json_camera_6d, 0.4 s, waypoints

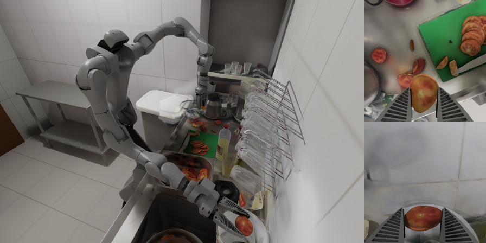R 219 373 642, 83 46 -31, -52 48 -71, 68. L 144 -115 1333, -1 83 56, -67 41 -62, 48. Camera 878, 0 -83 -56
{"right": {"position": [0.219, 0.373, 0.642], "rotation": [0.178, -0.749, -0.638, -0.523, 0.477, -0.706], "gripper": 0.068}, "left": {"position": [0.144, -0.115, 1.333], "rotation": [0.742, 0.381, -0.551, -0.670, 0.415, -0.615], "gripper": 0.048}}

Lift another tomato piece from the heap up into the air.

{"right": {"position": [0.219, 0.375, 0.636], "rotation": [0.178, -0.749, -0.638, -0.527, 0.476, -0.705], "gripper": 0.092}, "left": {"position": [0.144, -0.115, 1.333], "rotation": [0.741, 0.378, -0.555, -0.672, 0.416, -0.613], "gripper": 0.046}}
